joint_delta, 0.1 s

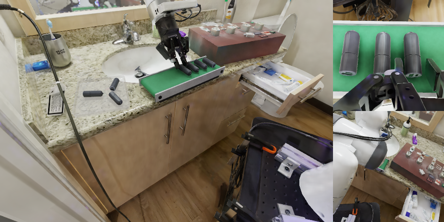R joints -39 50 23 -72 -11 75 10, 205 502 63, -31 -62 -72, -89 45 0, 32. Camera -309 314 354, 65 30 -70, 45 -89 4

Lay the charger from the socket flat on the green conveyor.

R498500502502502498502505
